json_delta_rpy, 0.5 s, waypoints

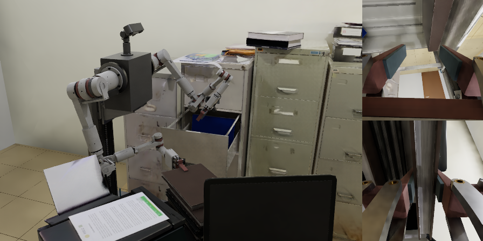R 437 -289 231, 71 -70 0, 0 0 100, 23. L 326 308 290, -55 -10 -83, -2 -99 14, 55. Camera 902 -1615 1007, -32 88 -34, 94 34 0

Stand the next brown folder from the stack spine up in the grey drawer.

{"right": {"position": {"x": -2.2, "y": 1.9, "z": 49.2}, "rotation": {"roll": -1.3, "pitch": -0.8, "yaw": -0.1}, "grip": 0.00}, "left": {"position": {"x": 0.0, "y": 0.1, "z": 0.0}, "grip": 0.72}}
